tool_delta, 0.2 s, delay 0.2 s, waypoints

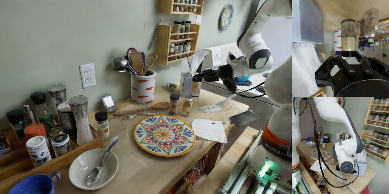R 291 295 819, -94 31 12, -13 -1 -99, 52. Camera 467, 2 46 89, 100 -3 0

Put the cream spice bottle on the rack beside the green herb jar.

R413456407505491496460
